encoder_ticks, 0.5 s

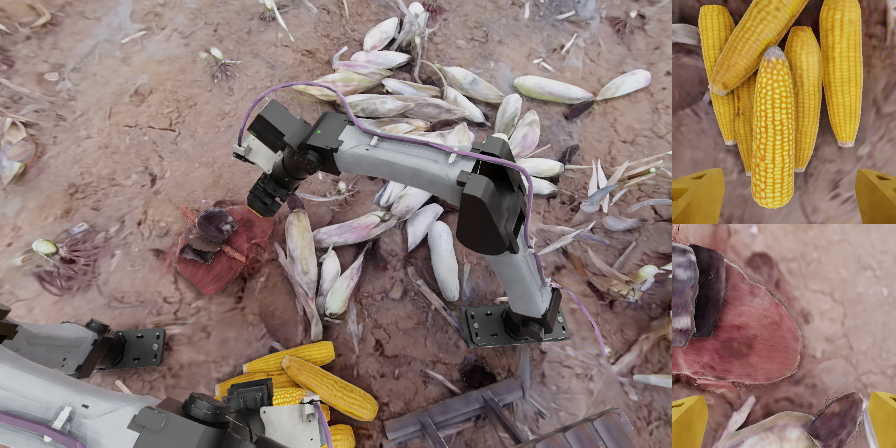R joints 57 132 115 -44 -8 0, 285 89 365, 15 49 -86, 87 -48 -12, 80. L joints -115 98 83 -67 -5 -30, -131 84 403, 2 -17 -99, -100 -9 -1, 63. Camera -81 -1 991, 41 -6 -91, -7 -100 4
2700,3547,3360,1551,1960,2052,80,737,3162,2997,1283,1989,1712,63

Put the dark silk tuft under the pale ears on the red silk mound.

2637,3471,3304,1495,1928,1878,82,737,3162,2997,1283,1989,1712,64
